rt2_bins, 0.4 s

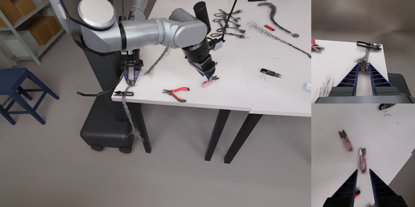R 471 -202 51, 37 30 -88, 64 -76 1, 37. L 118 -196 10, 5 -85 -53, -100 -6 0, 33. Camera 365 -774 552, -15 63 -76, 99 12 -10

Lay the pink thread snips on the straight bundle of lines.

0 135 130 127 129 128 132 161 128 128 128 128 128 128 186
